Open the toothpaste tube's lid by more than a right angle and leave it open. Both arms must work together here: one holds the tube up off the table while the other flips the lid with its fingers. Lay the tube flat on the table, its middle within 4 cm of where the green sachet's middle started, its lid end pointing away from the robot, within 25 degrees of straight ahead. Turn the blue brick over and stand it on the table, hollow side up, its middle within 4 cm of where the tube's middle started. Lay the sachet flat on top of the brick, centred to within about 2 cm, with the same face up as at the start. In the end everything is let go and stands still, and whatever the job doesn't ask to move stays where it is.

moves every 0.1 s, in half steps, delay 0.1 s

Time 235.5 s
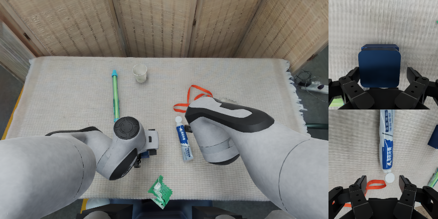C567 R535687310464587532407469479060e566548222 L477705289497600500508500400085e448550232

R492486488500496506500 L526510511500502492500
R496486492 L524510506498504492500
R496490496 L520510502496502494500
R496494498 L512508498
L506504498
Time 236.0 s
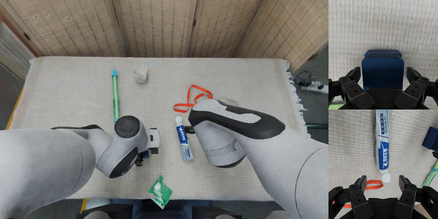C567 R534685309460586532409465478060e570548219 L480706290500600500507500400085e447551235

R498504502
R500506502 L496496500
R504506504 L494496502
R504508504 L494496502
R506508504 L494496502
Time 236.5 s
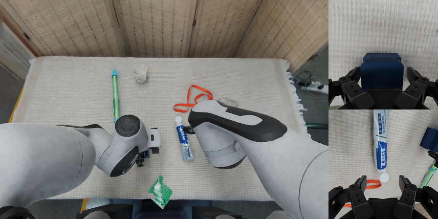C567 R533684308459586532409465477060e571548219 L481707290501600499507499400085e446551237

R506508504 L494496502
R504508504 L494496502
R504508504 L494496502
R504508504 L494496502
R504506504 L494496500
R502504504 L496496500
R502500506 L496498498
R500498508 L496500496
R498496506 L498500494
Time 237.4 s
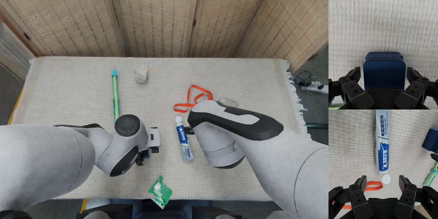C567 R534685308460586531409466478060e570548219 L480706291501600500507500400085e446551237

R498498504 L498502494
L498502494
L500500496
hold
hold
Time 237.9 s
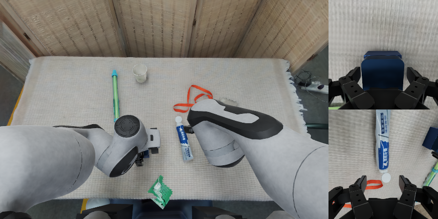C567 R534685309460586531409466478060e569548220 L480706290500600500507499400085e446551236

hold
L502500500500502500460
L502500498500500500460
L500500498500500500460
L500500500500500500460
L500500498500500500460
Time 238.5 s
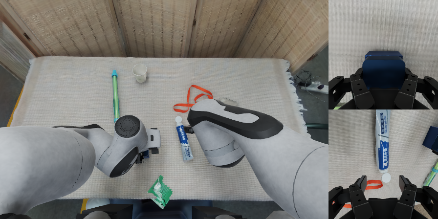C567 R534685309460586531409466478060e569548220 L480706290500600500506500400060e447551236

L500502500500500500460
L500500500500500500460
hold
hold
hold
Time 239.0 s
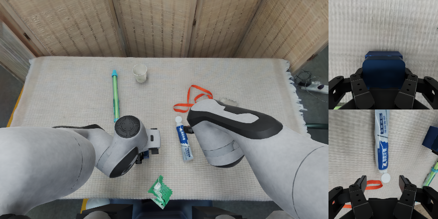C567 R533685309460586531409466478060e569548220 L480706290500600500506500400060e447551236

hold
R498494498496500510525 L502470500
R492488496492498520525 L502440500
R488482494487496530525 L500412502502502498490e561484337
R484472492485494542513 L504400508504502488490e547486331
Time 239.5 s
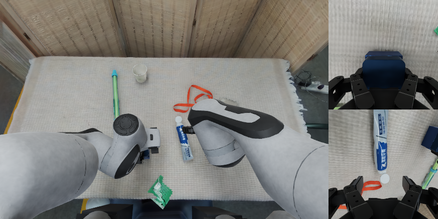C567 R533685308458586530410463478078e570548220 L480704289502600497507497400060e448550231

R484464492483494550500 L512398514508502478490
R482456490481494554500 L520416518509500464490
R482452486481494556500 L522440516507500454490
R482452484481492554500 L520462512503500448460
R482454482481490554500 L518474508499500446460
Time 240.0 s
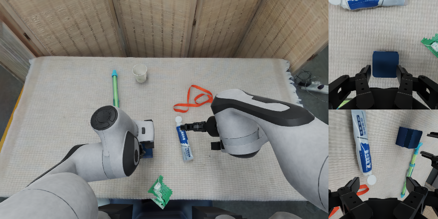C567 R529681308434572520425437481085e573549220 L483688292521598502506501400044e452549209

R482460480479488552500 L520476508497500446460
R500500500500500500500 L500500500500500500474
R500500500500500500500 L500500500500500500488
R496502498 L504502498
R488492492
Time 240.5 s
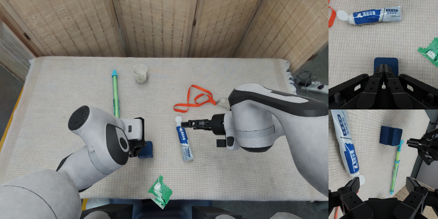C567 R527677308422560517437424484085e573549222 L484685292538593501504500400001e449548209

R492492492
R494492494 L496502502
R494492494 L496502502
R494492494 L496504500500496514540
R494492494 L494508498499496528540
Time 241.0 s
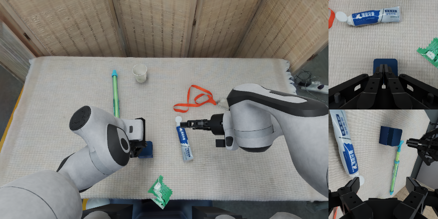C567 R526677308422561516437424483085e573549222 L485685292537593501504500400002e449548208

R494492494 L494514494497498540540
R496492494 L496516492497500546540
R498492494 L492520496499500546540
R498492494 L490520502499500544540
R498492494 L492524506499500534536
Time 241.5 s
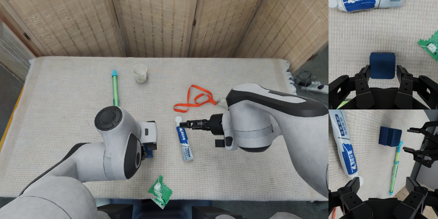C567 R526677307422561516437424483085e573549222 L485688290513599500505500400055e452549207

R500494494 L496526508498500524524
R500496496 L500534508498500512513
L504540510
L508554508
R504500502 L508564506494500496500
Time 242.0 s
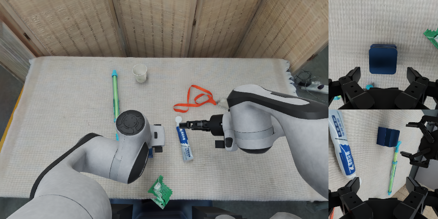C567 R525676307421559516439423483085e574549221 L482691290498600503505503400085e456549210

L510558502492500496500
L514556500492500494500
L516550500492500494500
L516544502494500494500
L518540502494500492500
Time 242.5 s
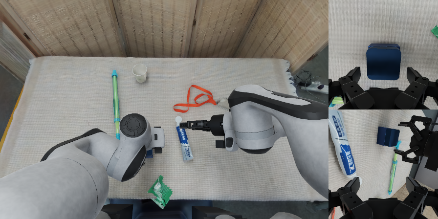C567 R526676307421559517439423484085e574549220 L481699291496600502505502400085e453549222

L518530502494500492500
L520528502494500492500
L518526504496500492500
L518526508496498492500
L516526508496498492500
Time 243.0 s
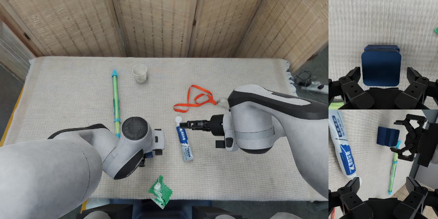C567 R525676307421559517439423484085e574549220 L482703290496600502505502400085e450550231

L516522508494498492500
L520518506494500492500
L520514504494500492500
L520510504496500494500
L518510504496500494500
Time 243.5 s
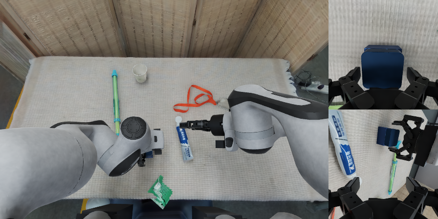C567 R525676307421559517439423484085e574549220 L481705290497600501506502400085e447551236

L518508506496500494500
L516508504496500494500
L512508504
L506506502
L502504500
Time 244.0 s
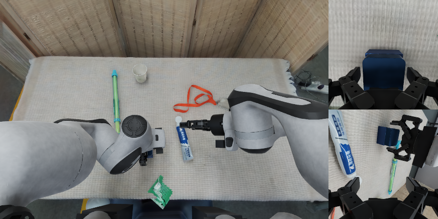C567 R525675307421559517438423483085e574549220 L484706291499600500506500400085e446551238

hold
L496498500
L496496502
L496496502
L496496502
L496496502
L496496502
L496496502
L496496502
L496496502502500502460
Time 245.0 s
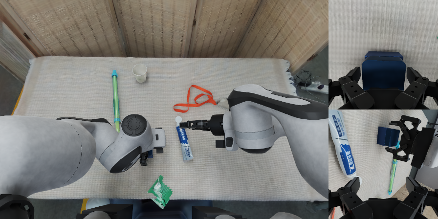C567 R525676307421559516438423483085e574549220 L484707291500600499506499400085e445552240

L496496502502500502460
L496496500502500502460
L496498498500500502460
L498500496500500502460
L498502494498500500460
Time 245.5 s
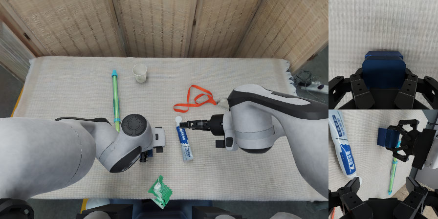C567 R525676307421559516438423483085e574549220 L484706292500600500506500400060e445552239

L498502492498500500460
L498502494
L498502494
hold
hold
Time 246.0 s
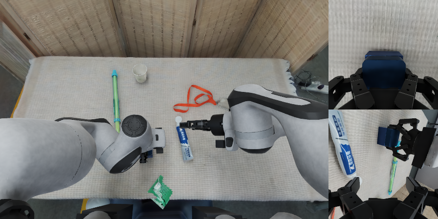C567 R525676307421559516438423483085e574549220 L484706291500600500506500400060e445552239

hold
hold
hold
hold
hold
hold
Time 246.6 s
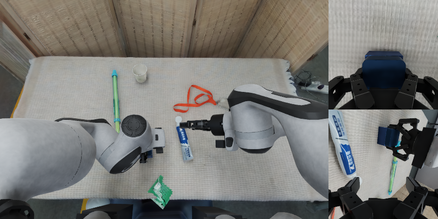C567 R525676307421559516438423483085e574549220 L484706291500600500507500400060e445552239

L500470502
L500440502
L498430502e573480357
L494416508508504498490e571482335
L498406510510504494490
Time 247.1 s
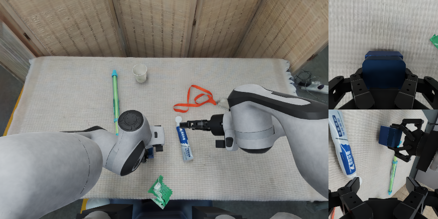C567 R525676307421559516438423483085e574549221 L485702290504600496507495400060e449550231

R494494496494496514500 L506418514512504480490
R488486490489494530500 L512432514511502468490
R484478488485490544500 L514452514507502456490
R490476490483490550500 L514466510503502452490
R492478494485492550500 L516472510501502450490
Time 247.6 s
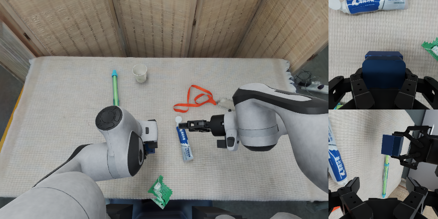C567 R523673304413548510451414487085e571549225 L486688293521598502506501400060e454549210

R492480498487492550500 L520474510499500450490
R488480502489494550500 L522470512501500448490
R484480504491494552500 L526466515501500448490
R484482508491496552500 L526464519501500448490
R482480508491496552500 L526462521501500448490
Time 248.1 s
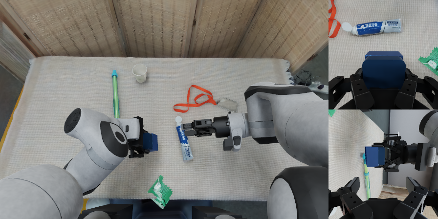C567 R521667300402519498481402498085e559554241 L489684294552585503505500400060e449548211

R488488514497500538500 L526462521501500448490
R492494518504502524500 L522466522501500446490
R496492522510506514500 L518470522499500446490
R496482524512508510500 L514476524499498446490
R496476524514510510500 L513482526497498448490
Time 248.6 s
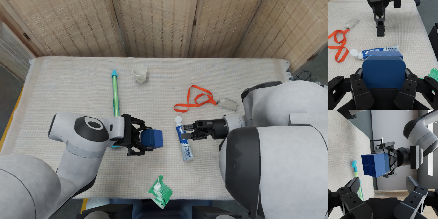C567 R519668298400504492495400506085e551563255 L493675295578563505505503400060e446548213

R496476522512510510500 L513488528495498448490
R498480516510508508500 L513490528495500448490
R498486508508506506500 L511492530495500446490
R498492504504504504500 L505502526493500462490
R498496500 L504506524493500464490
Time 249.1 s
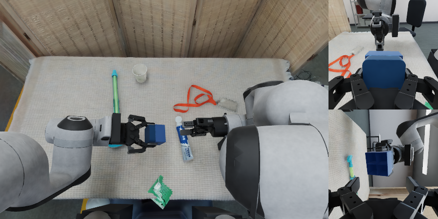C567 R519665302400500496500400501085e551563256 L497667297594534506505504400060e442548224

R498498496 L504506522493500468490
R498500496 L506502520495500466490
R498500496 L504504518493500468490
R498500496 L502506518493500468490
L500508516493500468490
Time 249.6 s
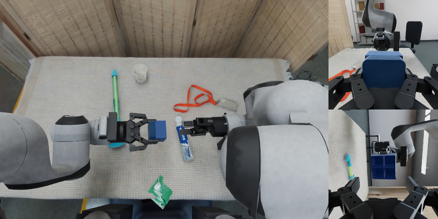C567 R519665302400500496500400501085e551563256 L499664299599514506505504400060e438551236

L500510516493502472490
L496518514492502482490
L494522512492502490490
L494524508492502494490
L494520504492502496490
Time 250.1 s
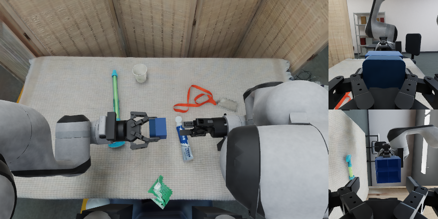C567 R519665301400499497501400501085e551563256 L500662301600502506506504400060e435554244

L492520502492500498490
L492522502490500498490
L494520502492502498490
L496516502492502498490
L500510500494504500490
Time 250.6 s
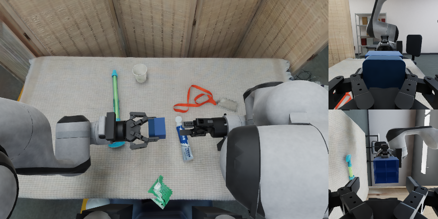C567 R519665301400499497501400501085e551563256 L499664302600500507507501400060e435555247

L500506498
L502500494
L500496492
L500494492
L500494494
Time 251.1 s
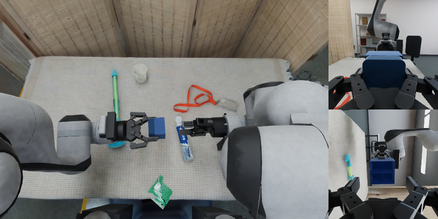C567 R519665301400499497501400501085e551563256 L499665302600500506506499400060e434556250

L500494496
L500494496
L500494496
L500494498
L498496498
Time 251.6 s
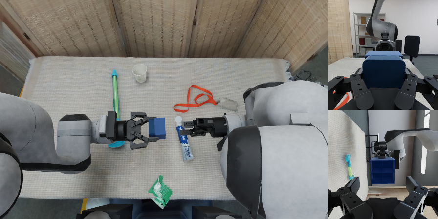C567 R519665301400499497501400501085e551563256 L499665302600500505505499400060e434556249

L498498496
L498502496
L500504494
L500504496
L500504498
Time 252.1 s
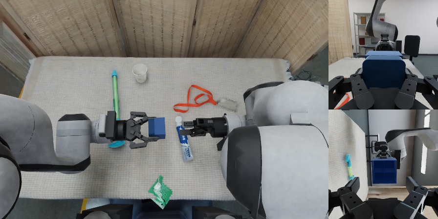C567 R519665301400499497501400501085e551563255 L499664302600501505505499400060e434555248

hold
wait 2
R470498499
R446496501
R442496499
R434496497
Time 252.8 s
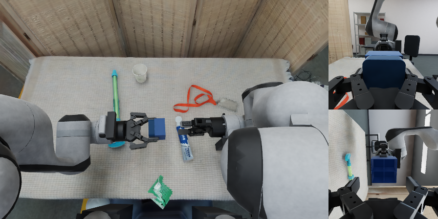C567 R516665302400499497501400500085e551562255 L499665301600501505505499400060e434555248

R440496497
R446496499
R458496501
R466498501
R470498501
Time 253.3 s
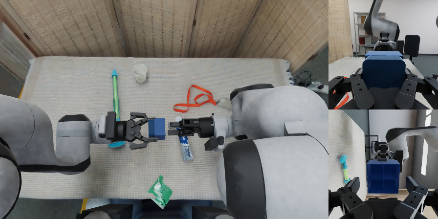C567 R506665301400499496501400499085e549561252 L499665301600501505505499400060e434555248

R472500501
R472500501
R472500499
R472500499
R476498502
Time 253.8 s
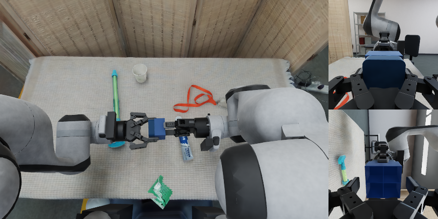C567 R503665301400499497501400499085e548560251 L499665301600501505505499400060e434555248

R482498502
R486498502
R490498502
R492500502
R492500502496500500460
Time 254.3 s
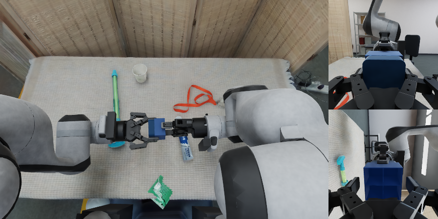C567 R501665301400499497501400499085e548560250 L499665301600501505505499400060e434555248

R492500502496500500460
R492500502498500500460
R494500502500500500460
R496500500500498500460
R496500500500498500460
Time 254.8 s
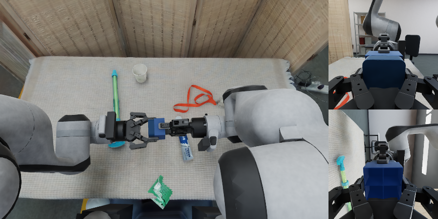C567 R500665301400500497500400501060e547560250 L499665302600501505505499400060e434555248

R496500500500498500460
R496500500
R496500500
R496500500
R496500500
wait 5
L504500498
L504500498
L504500498
L504500498
L504500498
L504500498
L504500498
L504500498
L504500498500500498525
L504500498500500498525
L504500498500500498525
